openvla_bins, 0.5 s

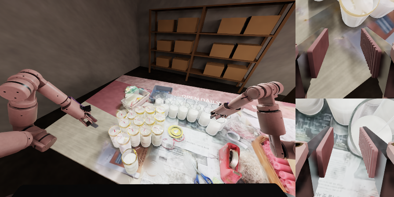R 468 132 707, 7 48 88, 98 11 -14, 27. L -302 140 574, 30 64 70, 51 52 -69, 35. Base. Camera 703, 0 -80 -60

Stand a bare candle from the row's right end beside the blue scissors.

129 138 146 128 128 128 84 128 128 128 128 128 128 113 128 128 128
